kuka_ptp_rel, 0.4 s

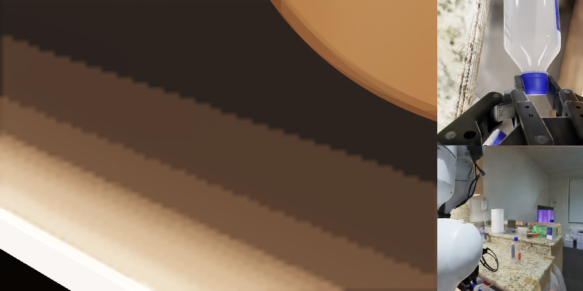R joints 26 10 18 -154 -40 150 -18, 269 226 -36, 9 -29 -95, -98 -19 -4, 30. Camera -23 871 741, 40 -67 -63, -86 -51 0

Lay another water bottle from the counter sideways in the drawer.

PTP_REL {A1 0.67, A2 2.53, A3 1.19, A4 2.67, A5 -1.41, A6 -4.62, A7 -12.54}
GRIP(0.4)
